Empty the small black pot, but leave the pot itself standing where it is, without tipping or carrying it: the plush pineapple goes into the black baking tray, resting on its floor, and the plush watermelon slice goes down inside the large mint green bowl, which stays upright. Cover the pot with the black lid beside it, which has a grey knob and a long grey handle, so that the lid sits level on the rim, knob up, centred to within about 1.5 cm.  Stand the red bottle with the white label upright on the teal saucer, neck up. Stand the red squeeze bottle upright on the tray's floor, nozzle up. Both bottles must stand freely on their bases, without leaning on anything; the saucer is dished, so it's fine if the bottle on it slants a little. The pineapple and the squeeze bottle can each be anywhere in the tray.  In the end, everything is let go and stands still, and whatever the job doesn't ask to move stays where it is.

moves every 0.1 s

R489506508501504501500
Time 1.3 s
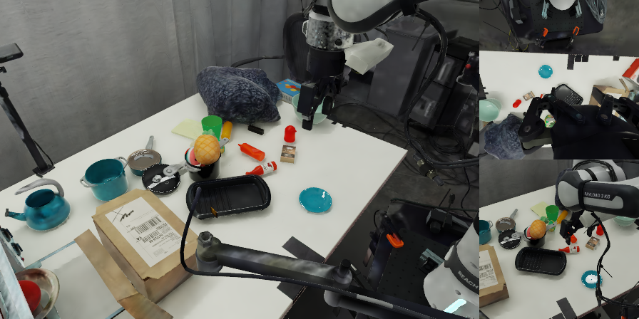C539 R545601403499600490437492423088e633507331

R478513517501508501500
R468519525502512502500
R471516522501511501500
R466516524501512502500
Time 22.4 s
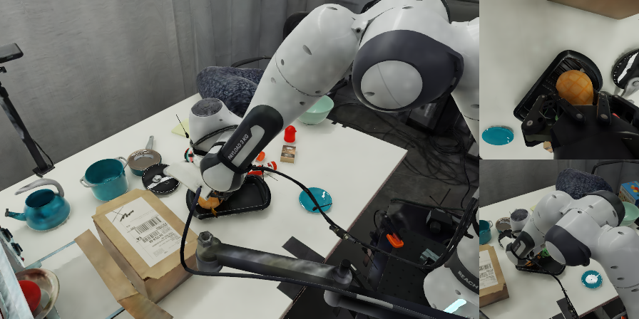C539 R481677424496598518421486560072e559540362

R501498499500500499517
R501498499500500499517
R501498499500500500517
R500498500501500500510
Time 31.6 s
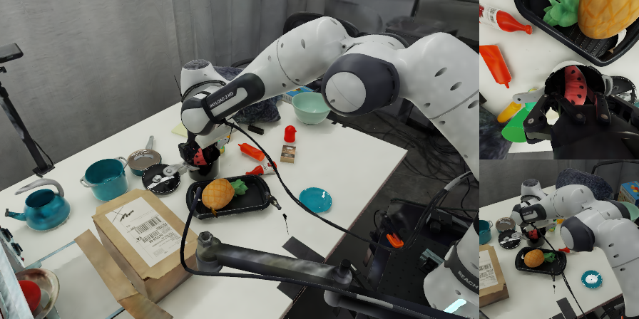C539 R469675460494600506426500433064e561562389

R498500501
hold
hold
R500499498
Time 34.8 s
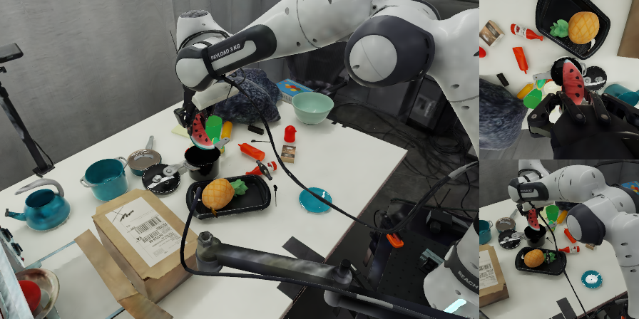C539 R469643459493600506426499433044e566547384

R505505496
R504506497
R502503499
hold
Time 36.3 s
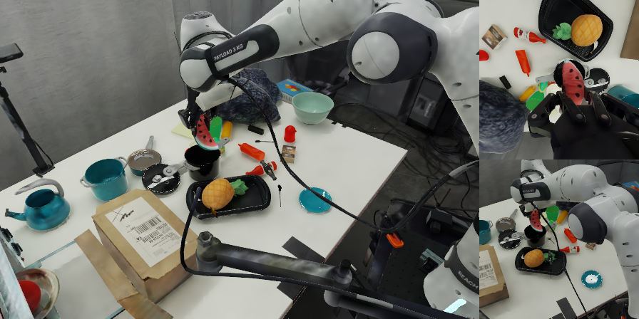C539 R474645461494600506425499434044e568545385

R531499524500504500490
R533498522500504500490
R533498521500504500490
R536498524501504500490
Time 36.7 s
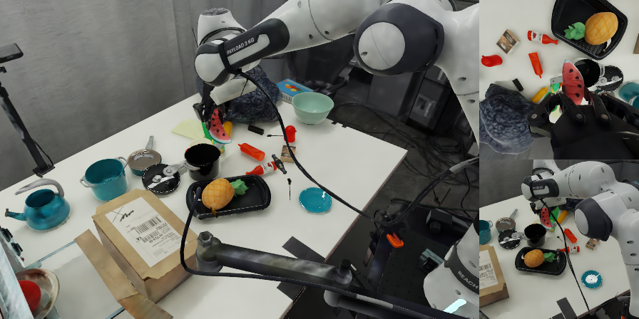C539 R484644469495600507421500439044e572543387

R529498519
R531498520500503501490
R532499521500503501490
R536499525500504501490
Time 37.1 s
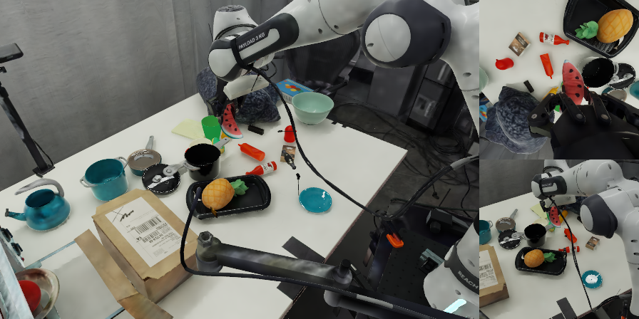C539 R494644476495600507418500443044e575541388

R529499520
R530499521500503500490
R530498522500503500490
R533498525500503500490
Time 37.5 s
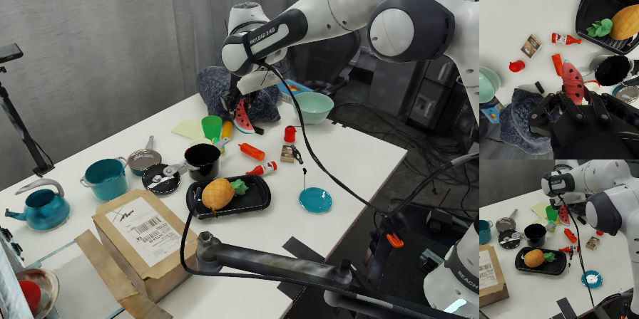C539 R504644483495600508415500447044e579539390

R527498521500503501490
R529499522501503501490
R530499523501503501490
R534499525501503500490
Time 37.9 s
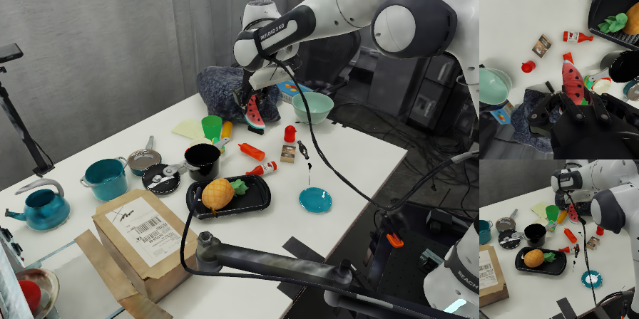C539 R514644491495599509413500451044e582539392

R527499521
R528498522500503501490
R529498523500503501490
R532498527500504501490
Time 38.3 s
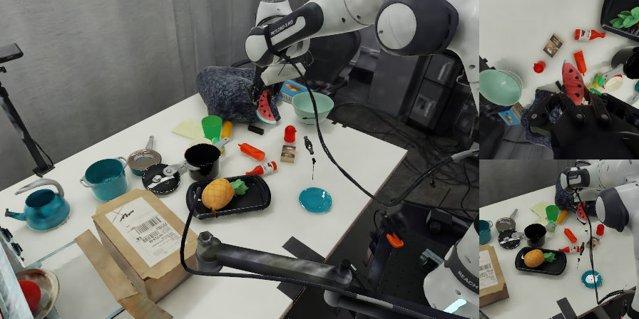C539 R523644497496599509411500455044e585539394

R526499523
R527499525501503501490
R527498527501503501490
R530498530501503500490
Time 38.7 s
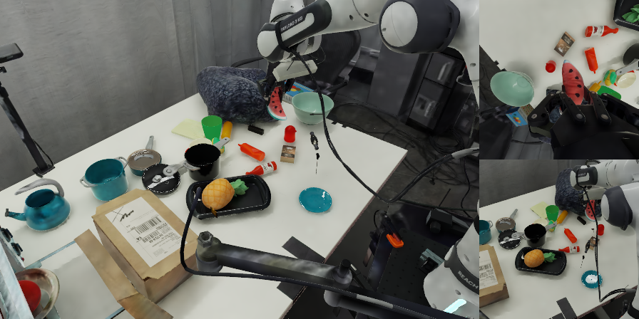C539 R534643504496599510409500459043e588539396

R524499526
R524499528501503500490
R524500531500503501490
R528501535500504501490
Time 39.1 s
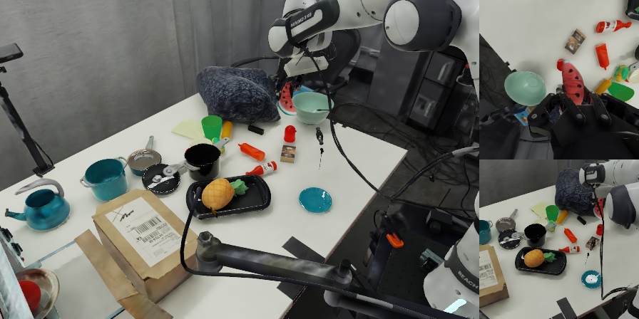C539 R544642510496599511407500464043e591539398

R522503531
R524504532500502500490
R525505532499502500490
R528504535499503499490
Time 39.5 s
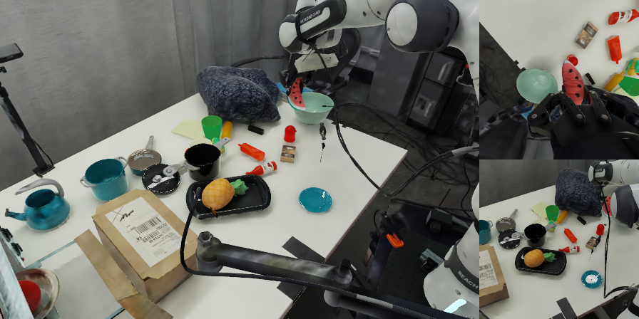C539 R553642518496599513405500468043e594541401

R522504530
R524504531499503499490
R525504532499503500490
R529504534499503500490
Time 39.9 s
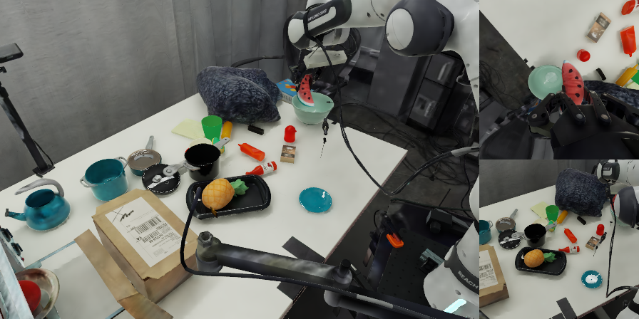C539 R563642525496599514404500473043e596544405

R523504530
R524508531498502500490
R524512532498503500490
R522514532498502499490
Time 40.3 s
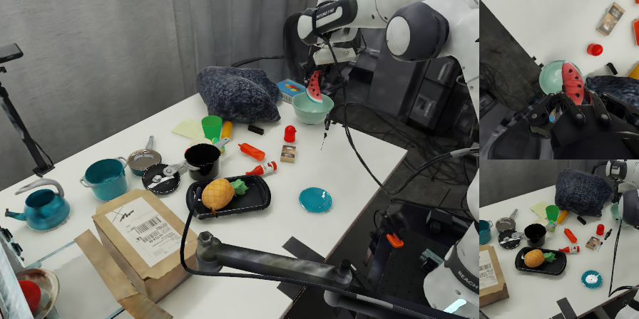C539 R572642532497599514403500477043e599549409

R517527529
R510538526498500499490
R502537521
R497540517
